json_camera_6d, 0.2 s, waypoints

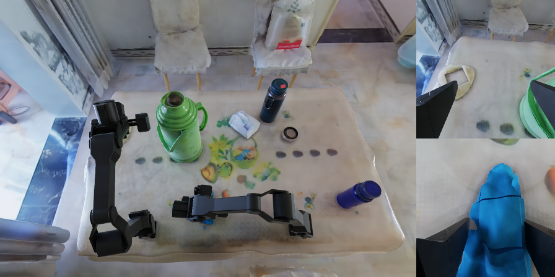R -11 278 940, 5 14 99, 99 9 -7, 55. L -306 -69 825, -13 -35 93, 99 -13 9, 86. Camera 976, -1 -47 -88
{"right": {"position": [-0.011, 0.278, 0.940], "rotation": [0.102, -0.985, 0.138, 0.993, 0.093, -0.066], "gripper": 0.055}, "left": {"position": [-0.306, -0.069, 0.825], "rotation": [-0.090, -0.928, -0.362, 0.987, -0.131, 0.090], "gripper": 0.086}}

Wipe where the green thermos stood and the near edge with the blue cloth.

{"right": {"position": [0.011, 0.289, 0.934], "rotation": [0.132, -0.981, 0.146, 0.989, 0.120, -0.085], "gripper": 0.054}, "left": {"position": [-0.306, -0.068, 0.826], "rotation": [-0.088, -0.930, -0.356, 0.989, -0.125, 0.084], "gripper": 0.086}}
